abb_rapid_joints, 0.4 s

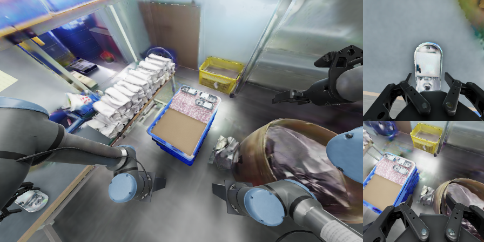R joints -73 -54 -113 -77 82 15, 371 -368 418, 47 0 -88, -1 -100 -1, 87. L joints 27 -95 -110 -64 90 38, -103 801 164, 0 0 -100, 98 -22 0, 88. Camera 66 -1 761, 49 11 -87, 10 -99 -7
T_ROB_R: MoveAbsJ [-73.1,-53.8,-112.6,-76.6,82.2,14.8], vmax, fine, tool0;
T_ROB_R: g_MoveTo 86.9;
T_ROB_L: MoveAbsJ [26.6,-94.9,-110.4,-64.4,90.1,38.5], vmax, fine, tool0;
T_ROB_L: g_MoveTo 87.6;

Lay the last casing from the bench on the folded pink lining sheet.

T_ROB_R: g_MoveTo 87.3;
T_ROB_L: MoveAbsJ [26.6,-94.9,-110.4,-64.5,90.1,38.5], vmax, fine, tool0;
T_ROB_L: g_MoveTo 53.6;
